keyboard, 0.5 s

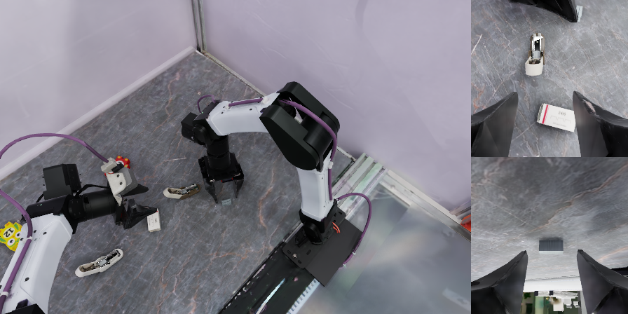R -21 779 327, 6 97 -25, 96 1 26, 53. L -209 699 279, 81 41 43, 47 0 -88, 58. Camera 805, 1 87 50, 100 -1 0

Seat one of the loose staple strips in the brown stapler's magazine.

R> d1 f7 L> a1 r1
